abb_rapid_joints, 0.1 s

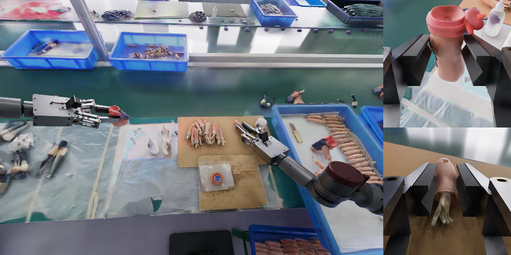R joints -65 67 32 -89 -33 46 81, 555 -147 2, 86 34 -37, 37 -93 0, 19. L joints 28 24 1 -63 17 -45 -83, 549 358 109, 35 -72 -60, -90 -44 0, 32. Camera 205 115 563, 53 -6 -85, -5 -100 4
T_ROB_R: MoveAbsJ [-64.6,67.1,31.8,-89.4,-33.1,45.6,80.7], vmax, fine, tool0;
T_ROB_R: g_MoveTo 19.1;
T_ROB_L: MoveAbsJ [28.5,23.8,0.5,-63.0,16.8,-45.1,-82.9], vmax, fine, tool0;
T_ROB_L: g_MoveTo 31.7;

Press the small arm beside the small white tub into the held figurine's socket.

T_ROB_R: MoveAbsJ [-61.7,64.0,31.2,-97.5,-25.6,51.4,75.7], vmax, fine, tool0;
T_ROB_R: g_MoveTo 0.0;
T_ROB_L: g_MoveTo 0.0;
